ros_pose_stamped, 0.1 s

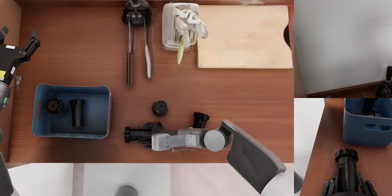R 323 -99 30, 5 83 -55, 100 -1 8, 41. L 571 207 288, 96 -16 -23, -17 -99 0, 70. Camera 320 -111 849, 16 0 -99, 0 -100 0
right_pose: {position: {x: 0.3226, y: -0.0988, z: 0.0296}, orientation: {x: -0.614, y: -0.632, z: -0.360, w: 0.307}}
right_gripper: {position: 0.0415}
left_pose: {position: {x: 0.5712, y: 0.2066, z: 0.2882}, orientation: {x: 0.781, y: -0.067, z: 0.618, w: 0.052}}
left_gripper: {position: 0.0704}

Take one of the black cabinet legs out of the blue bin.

right_pose: {position: {x: 0.3211, y: -0.1003, z: 0.0228}, orientation: {x: -0.617, y: -0.632, z: -0.355, w: 0.306}}
right_gripper: {position: 0.0000}
